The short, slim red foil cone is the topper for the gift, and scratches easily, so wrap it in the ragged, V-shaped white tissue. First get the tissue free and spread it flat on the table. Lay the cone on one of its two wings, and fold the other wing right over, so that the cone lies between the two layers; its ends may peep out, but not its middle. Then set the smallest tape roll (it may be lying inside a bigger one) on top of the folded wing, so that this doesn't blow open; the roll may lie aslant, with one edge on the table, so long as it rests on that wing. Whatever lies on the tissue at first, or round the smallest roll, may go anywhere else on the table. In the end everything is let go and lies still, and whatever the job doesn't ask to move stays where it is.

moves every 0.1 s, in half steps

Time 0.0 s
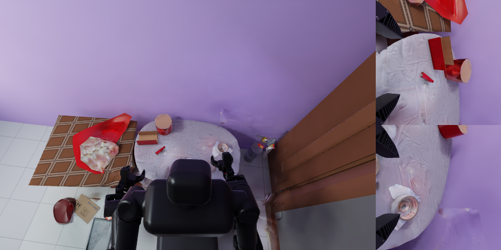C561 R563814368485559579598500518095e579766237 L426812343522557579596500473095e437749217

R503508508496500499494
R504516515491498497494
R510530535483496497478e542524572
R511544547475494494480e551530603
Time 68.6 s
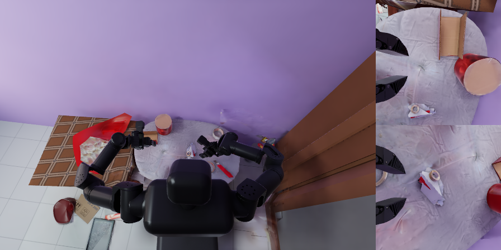C561 R536826375466592521553500585045e615731322 L447804379523594524597476501038e391737299

R495498497
R495500497
R498500498
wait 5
R498510500500496500496
R494520503500490500500
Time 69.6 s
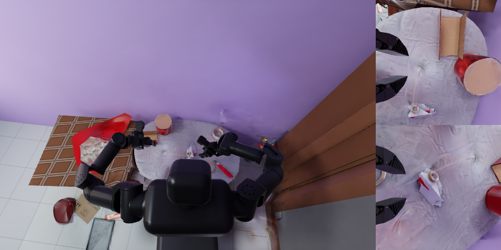C561 R535827375465591521550500586044e615731323 L447804379523594524597476501038e391737299

R493542505497478496484
R489556510497468494486
R490562514499466494477
R494558511499470494483
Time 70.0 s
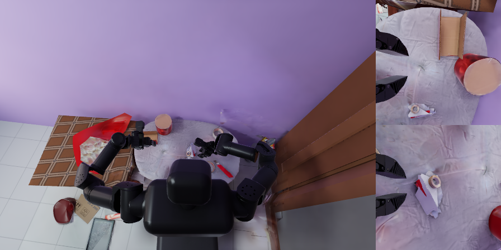C561 R532837376463592511530500595025e609733327 L447804379523594524597476501038e391737299

R497544509499478494489
R499534506499482496486
R499530506499484496489
R501528504499486496493
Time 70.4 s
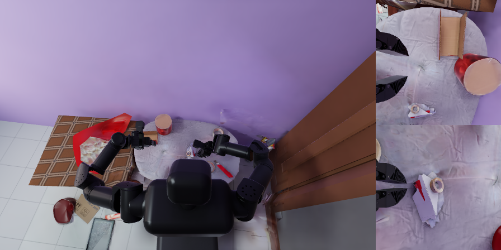C561 R531844377464593506518500598008e604735330 L447804379523594524597476501038e391737299

R499520504500488498500
R501518504500492498500
R501512504502494498500
R500512502500494498494
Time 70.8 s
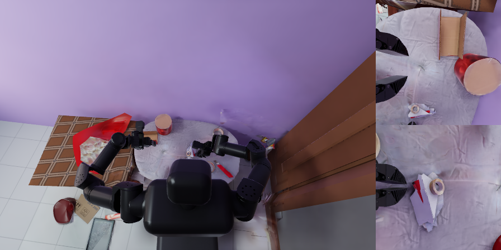C561 R530847377464593504511500599005e601736331 L447804379523594524597476501038e391737299

R500514500500492498494
R501516504500492498500
R500512502500494498500
R502506502
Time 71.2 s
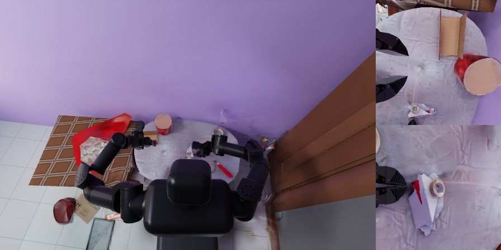C561 R530850377465594502506500600000e599737332 L447804379523594524597476501038e391737299

Re499508496
hold
hold
hold
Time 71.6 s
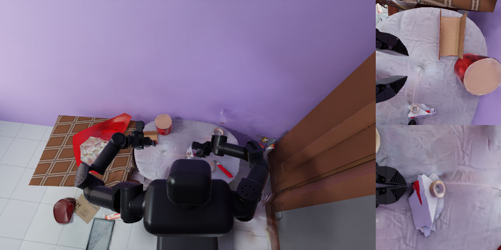C561 R530850377465594502506500600000e599738331 L447804379523594524597476501038e391737299

hold
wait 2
R496500501
R492500501
R488502500
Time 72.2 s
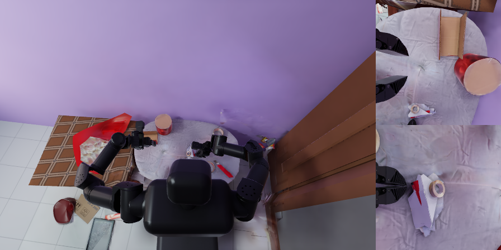C561 R529850377465594502506500600000e598738331 L447804379523594524597476501038e391737299

R486502498
R488504498
R488502498
R488502498
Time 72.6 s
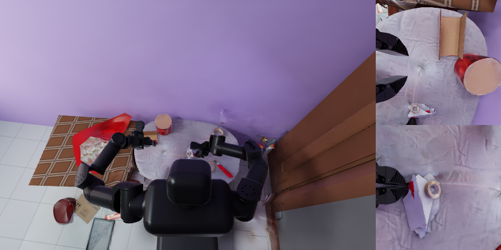C561 R527850377466594502506500600000e597738332 L447804379523594524597476501038e391737299

R489502498
R491502497
hold
hold
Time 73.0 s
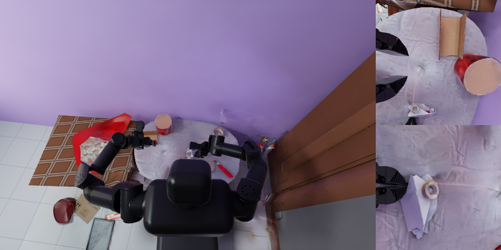C561 R526850377465594502506500600000e597738332 L447804379523594524597476501038e391737299

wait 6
R514494502
R527490504
R544460507500500500517
R550434508500500500517
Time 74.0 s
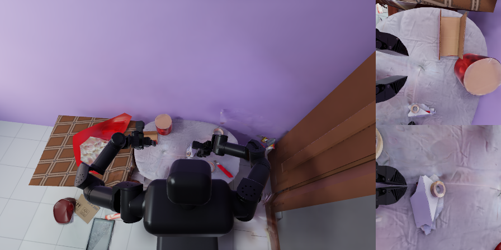C561 R532846377466594501506501600006e601735331 L447804379523594524597476501038e391737299

R551416512502500500536
R544410511502498500527
R530428507502498500526
R519452505502500500515
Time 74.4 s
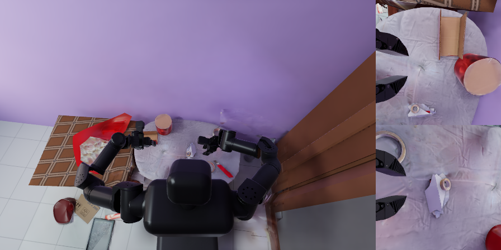C561 R540831379466594502507500600040e611726329 L447804379523594524597476501038e391737299

R506478499500500502508e513496490
R502490502e507504493
hold
hold
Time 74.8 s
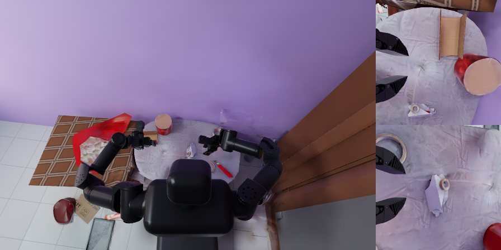C561 R540829379465594502507500600045e612726328 L447804379523594524597476501038e391737299

hold
hold
hold
hold
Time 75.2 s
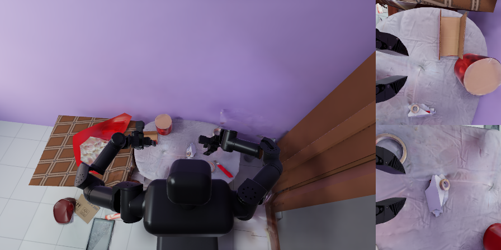C561 R540829379465594502507500600045e612726328 L447804379523594524597476501038e391737299

hold
hold
hold
hold
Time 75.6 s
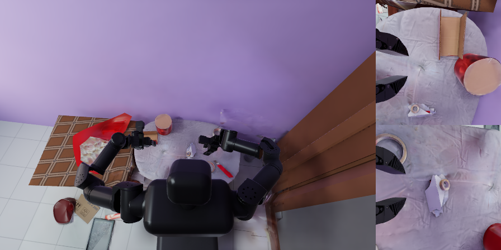C561 R541829379465594502507500600045e613726328 L447804379523594524597476501038e391737299

hold
hold
hold
hold
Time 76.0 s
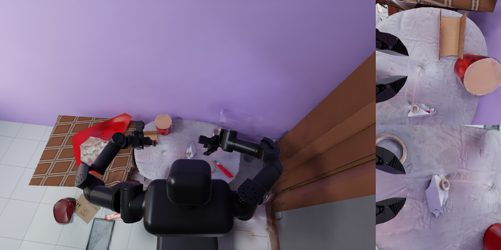C561 R541829379465594502507500600045e613726328 L447804379523594524597476501038e391737299

done
